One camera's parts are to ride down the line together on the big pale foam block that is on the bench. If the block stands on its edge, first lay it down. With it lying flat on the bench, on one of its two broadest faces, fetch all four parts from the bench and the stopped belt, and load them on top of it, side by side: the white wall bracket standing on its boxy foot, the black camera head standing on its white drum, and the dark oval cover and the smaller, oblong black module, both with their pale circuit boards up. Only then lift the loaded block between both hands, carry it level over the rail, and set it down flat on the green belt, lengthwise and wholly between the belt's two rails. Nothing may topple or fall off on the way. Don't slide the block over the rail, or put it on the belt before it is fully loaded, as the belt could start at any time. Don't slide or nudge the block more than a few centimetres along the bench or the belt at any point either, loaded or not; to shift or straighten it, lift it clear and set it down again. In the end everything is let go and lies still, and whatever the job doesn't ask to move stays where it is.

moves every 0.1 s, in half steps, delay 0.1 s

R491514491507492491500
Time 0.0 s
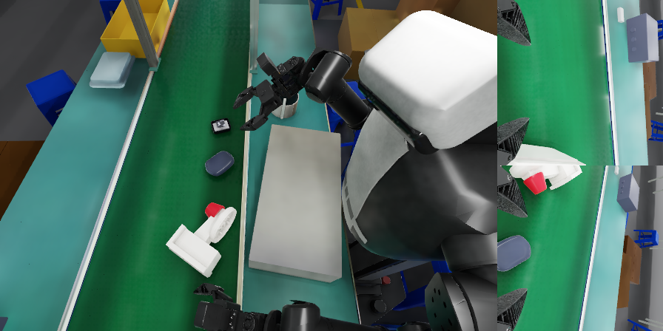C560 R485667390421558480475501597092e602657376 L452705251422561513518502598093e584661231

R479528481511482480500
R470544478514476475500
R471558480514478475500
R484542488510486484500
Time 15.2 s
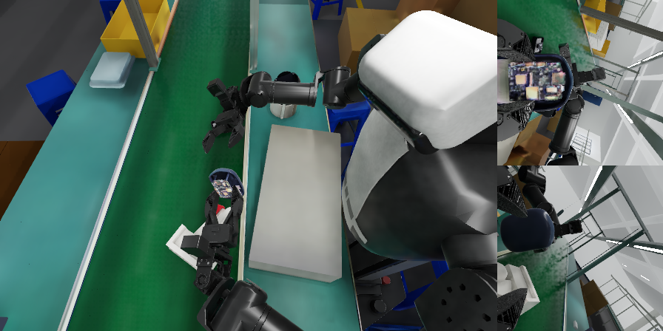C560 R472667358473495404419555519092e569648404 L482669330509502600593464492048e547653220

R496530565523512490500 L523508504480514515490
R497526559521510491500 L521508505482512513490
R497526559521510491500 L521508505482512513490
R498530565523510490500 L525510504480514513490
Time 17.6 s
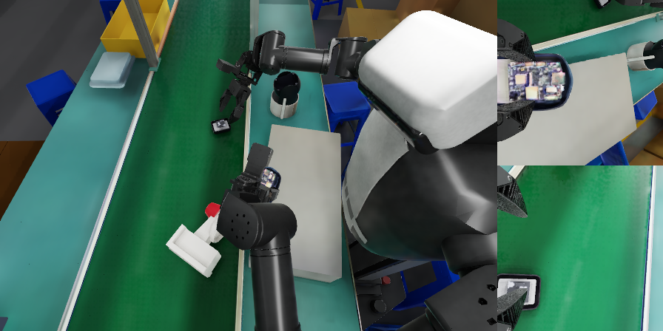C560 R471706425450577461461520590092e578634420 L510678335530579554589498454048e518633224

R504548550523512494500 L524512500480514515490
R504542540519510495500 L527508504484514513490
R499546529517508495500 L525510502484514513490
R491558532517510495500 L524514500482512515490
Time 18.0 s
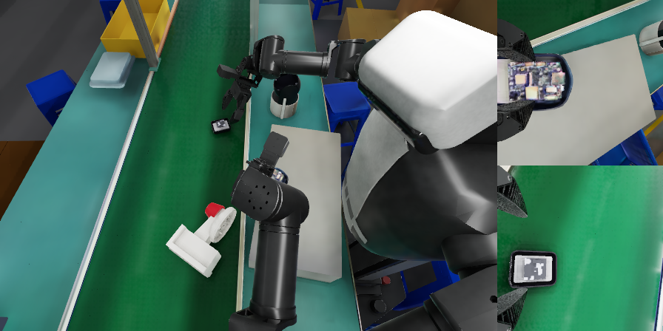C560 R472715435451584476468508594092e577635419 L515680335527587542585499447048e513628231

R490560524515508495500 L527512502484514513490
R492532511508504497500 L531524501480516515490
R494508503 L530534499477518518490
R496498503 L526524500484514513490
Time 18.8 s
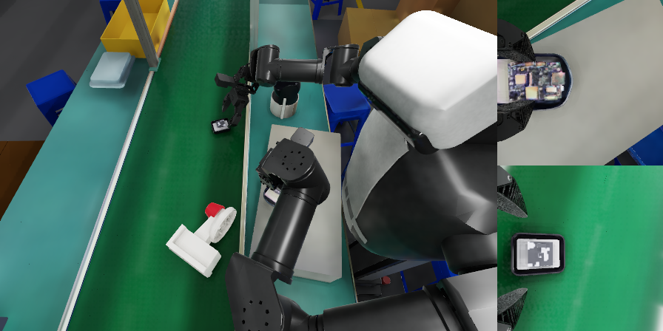C560 R470723439452587485472501596092e573637416 L524689336518596522576500435048e507622246

L500522498
L498518498498502500490
L498516498
L498514498
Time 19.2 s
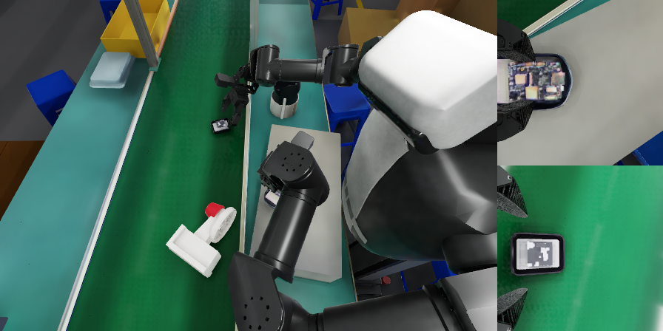C560 R470723439452587485472501596092e573637416 L525693336518596521576500435048e508624246

L498512500
L498512500498500502490
L498510500
L498508498
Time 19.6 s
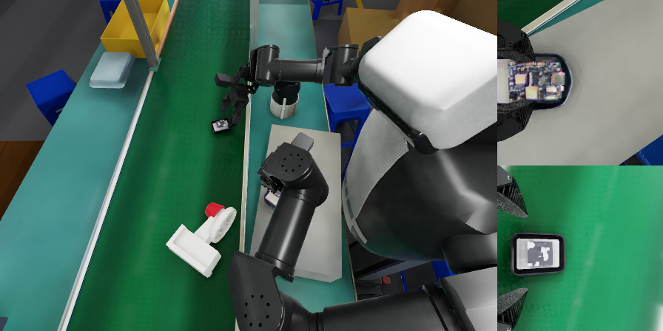C560 R470723439452587485472501596092e573637416 L525695336518596520575500434048e508624247

L496504499
L496502499
L496502499
L496502499
L496502499
L496502499
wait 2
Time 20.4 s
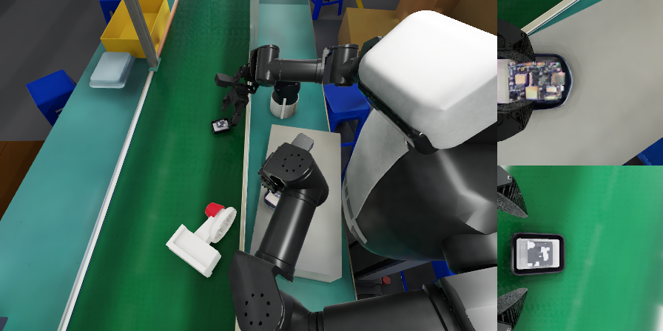C560 R470723439452587485472501596092e573637416 L525696336517597520575500434048e508624247

hold
hold
R488526498 L500500500500500500540
R473554494502500502500 L500500500500500500540
R468566487 L500500500500500500540
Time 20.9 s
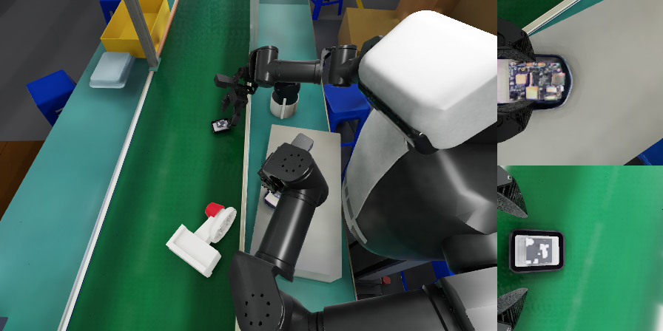C560 R469726440452587486472500596092e571638416 L524696336517597520575500434058e508624247

R480540489 L500500500500500500525
R491510497 L500498500500500500511
R496498499 L500496500
L497478496
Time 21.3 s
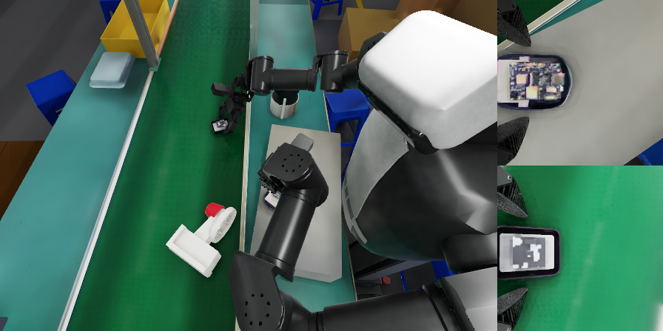C560 R466733438452587486472500596092e566640412 L524696336517597520575500434092e508624247

L495464493
L493470495
L493476497
L497476494
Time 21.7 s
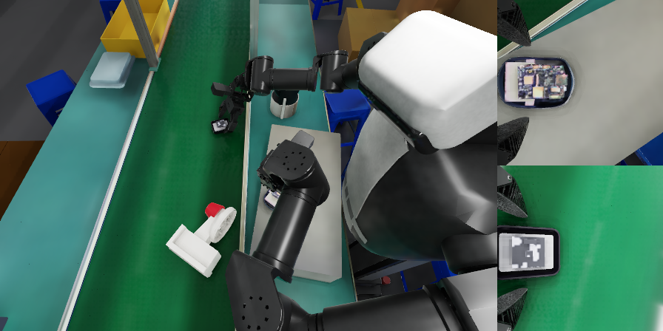C560 R465733438452587486472499596092e566640412 L523691334517597520575500434092e507622246

L495474497
L497478496
L497482496
L498484498
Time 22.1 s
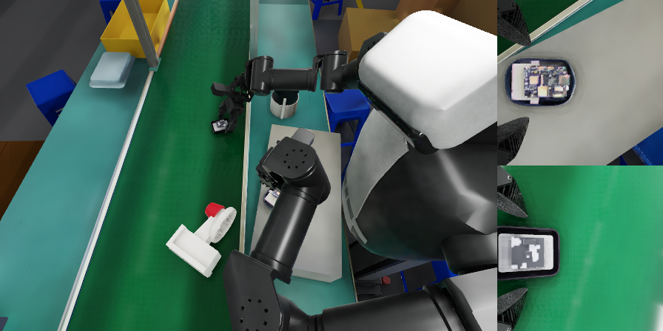C560 R465733438452586486472500596092e566640412 L523687334517597520575500434092e506620245

L498486498
L500486498
L499486496
L500488498
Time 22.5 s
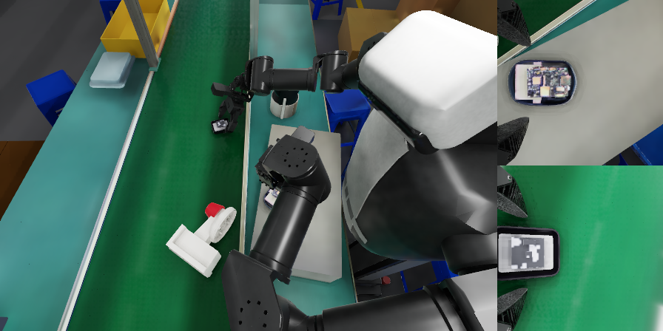C560 R465733438452586486472500596092e566640412 L522685333517597520575500434092e505619245

L500494498
hold
hold
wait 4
R500500500500500500460
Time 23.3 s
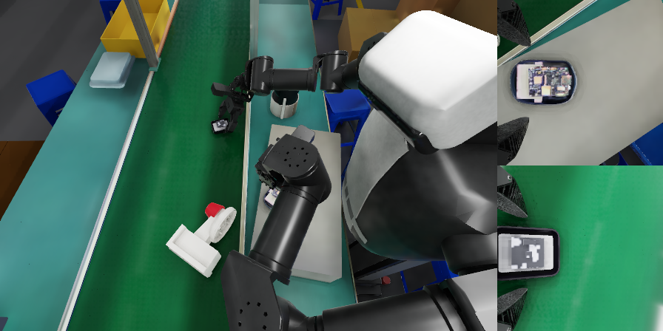C560 R465733438452586486472500596092e566640412 L522684333517597520575500434092e505618245

R500500500500500500460
R500500500500500500460
R500500500500500500460
R500500500500500500460
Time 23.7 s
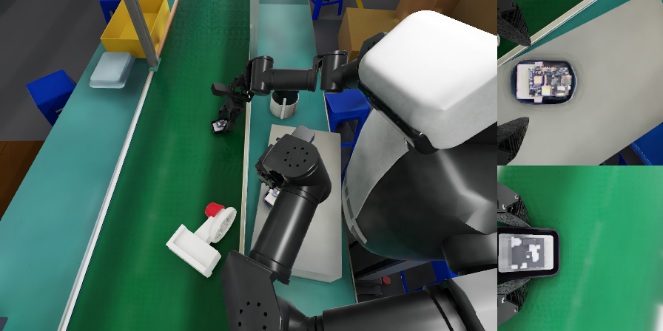C560 R465733438452586486472500596065e566640412 L522684333517597520575500434092e505618245

R500500500500500500460
R500500500500500500460
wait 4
R500480500 L473490494498500502500
R500460500 L443480487497498505500
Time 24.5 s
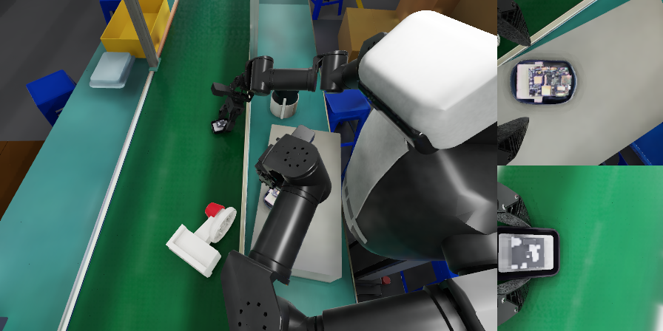C560 R466733437452586486472500596065e566640412 L522684333517597519575500434092e505617245

R497454505 L435478486497496507500
R508448497502496500490 L439490484497496505500
R519440483500492500490 L438502482497498505500
R521430480500490502490 L429506477495496505500
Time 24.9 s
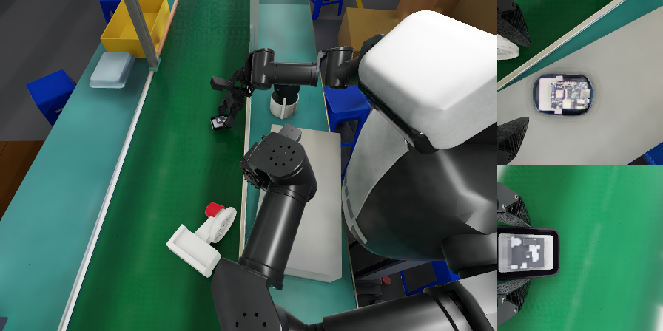C560 R467723436452587485471500596065e570638415 L510681330514597517576501435092e503612242

R515456490502494500490 L455506483
R523466482502490500490 L457508483497498505500
R535464466500484500490 L450512478495498505500
R545456462500482500490 L432512470493494505500
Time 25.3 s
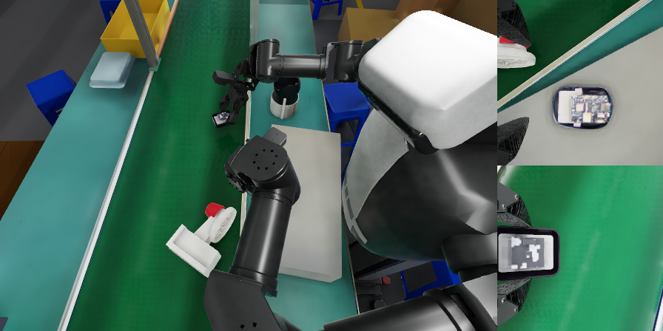C560 R471714432453586482464500593065e577635419 L501682326511598515577501436092e502609239

R531470477502488500490 L454508481496496503500
R532476475502488500490 L456510479496496503500
R542474461500484500490 L449514474495498505500
R551470453500480500490 L436516468493496505500
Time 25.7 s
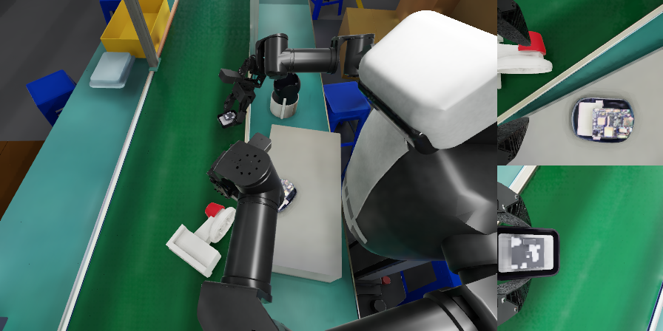C560 R478707425454586478455499589066e585631421 L491683322509599513579501439092e502607237

R534480472502488500490e534494499 L458510478494496503500
R534482472502488500490e534496497 L458514476495496505500
R542480459500484500490 L453520471493496505500
R553476451500480500490 L441524463493494505500
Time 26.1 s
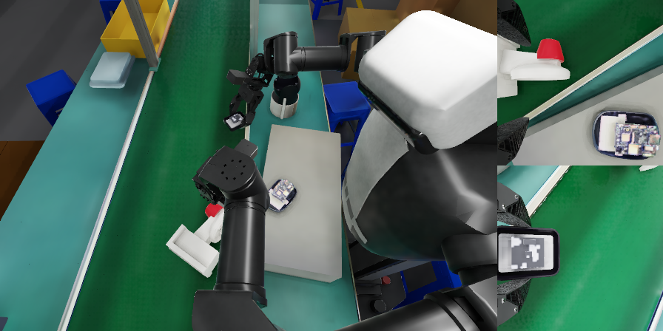C560 R485703417457586473446499584066e593629422 L481685317506599509580501441092e502606235

R536486470500488500490 L460516476494496503500
R536488470500488500490 L468528479
R544484458500484500490 L469542481496498503500
R553480449500480500490 L466554475494496503500
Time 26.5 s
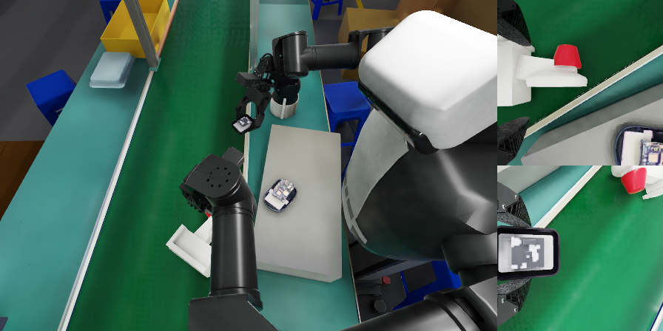C560 R493699409460586468437499578066e600626421 L473690313504600506582500443092e502606235

R535488468502488500490 L479538483494498503500
R538490470502488500490 L493518493
R546486458500484500490 L500504500
R555484449500480500490
